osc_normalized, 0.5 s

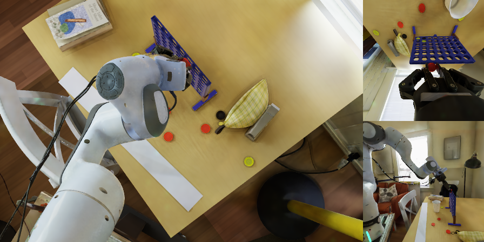R 638 58 279, 49 -21 -84, 39 92 0, 31. Camera 400 -70 1266, 10 6 -99, 49 -87 0

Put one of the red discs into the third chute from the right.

[0.050, -0.009, -0.020, -0.011, -0.019, -0.002, 0.61]
